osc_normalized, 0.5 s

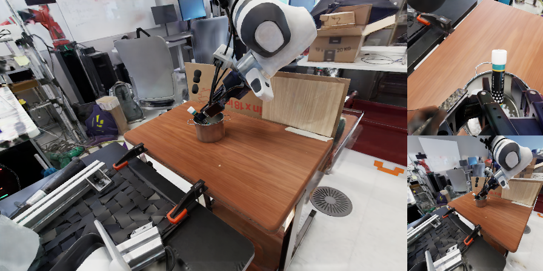R 534 41 81, -44 65 -62, 83 56 0, 31. Camera 181 -380 352, 53 65 -54, 72 -69 -13

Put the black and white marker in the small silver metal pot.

[0.034, -0.057, 0.124, 0.000, 0.000, 0.000, 0.05]
